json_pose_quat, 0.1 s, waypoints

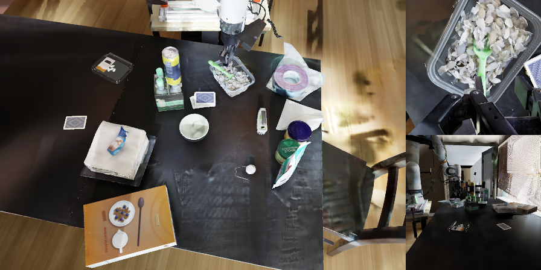R 431 64 151, -2 1 -100, 88 -47 -2, 43. Camera 1186 -33 950, -46 0 -89, -1 100 0
{"arm": {"position": [0.431, 0.064, 0.151], "rotation": [0.009, -0.858, -0.514, 0.007], "gripper": 0.043}}

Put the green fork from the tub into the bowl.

{"arm": {"position": [0.411, 0.051, 0.153], "rotation": [0.003, -0.876, -0.483, -0.008], "gripper": 0.042}}
